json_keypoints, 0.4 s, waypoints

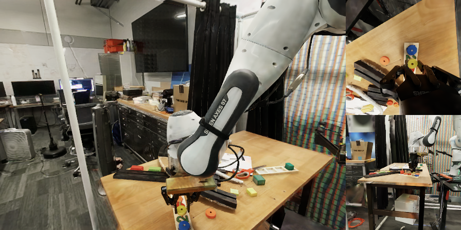R 458 103 51, 0 -1 -100, 60 80 -1, 36. Camera 130 459 508, 69 -68 -24, -70 -71 -2
{"arm": {"points": [458.1, 104.1, 171.3, 441.3, 80.9, 51.5, 474.8, 125.6, 51.1]}}

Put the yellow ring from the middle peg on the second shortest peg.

{"arm": {"points": [458.2, 102.4, 165.3, 450.5, 93.7, 45.4, 462.8, 109.9, 45.2]}}
